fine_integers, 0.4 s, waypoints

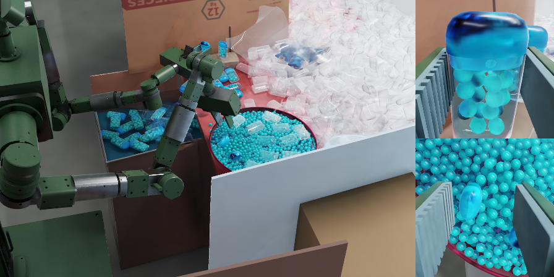R 587 -60 139, 35 10 -93, 69 -70 18, 33. L 631 402 90, 83 56 0, 56 -83 1, 36. Camera 173 -1547 1461, 17 72 -67, 97 -24 0
58654,-5998,13905,28002,12014,5681,3323,63136,40244,9039,-18786,-5816,-18916,3567

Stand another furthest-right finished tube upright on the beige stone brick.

58652,-6008,13893,28010,12005,5679,3266,65481,40803,8759,-18799,-5789,-18901,1004
